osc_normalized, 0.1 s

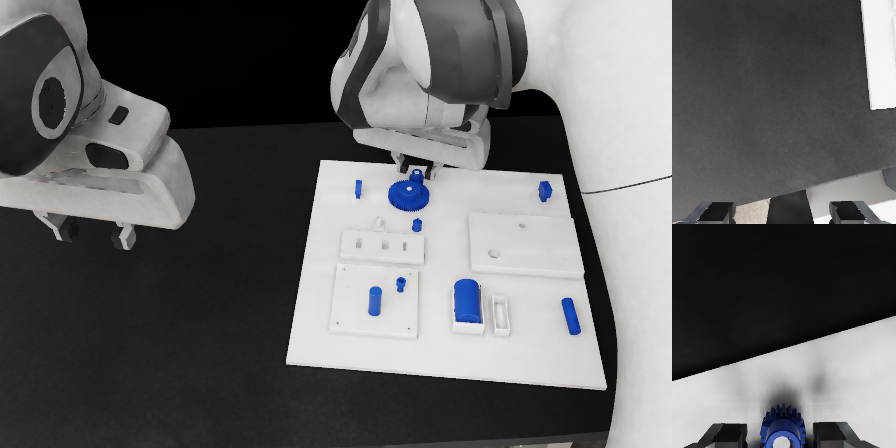R 653 -187 32, 1 0 -100, -44 -90 0, 30. L 332 191 257, 0 0 -100, -26 -97 0, 43. Camera -121 3 710, 70 -6 -71, -8 -100 0

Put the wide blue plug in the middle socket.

[-0.007, -0.010, 0.068, -0.001, 0.000, 0.004, 0.25, 0.000, 0.000, 0.000, 0.000, 0.000, 0.000, -0.11]
